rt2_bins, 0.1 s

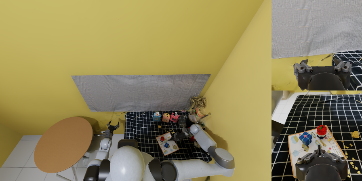R 326 -393 35, 0 64 -76, 100 0 0, 7. L 536 207 77, 95 -13 -30, -14 -99 0, 90. Camera -112 -43 1232, 70 0 -71, -2 -100 -2

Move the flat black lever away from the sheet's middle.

0 132 132 127 126 129 125 255 128 128 128 128 128 128 0
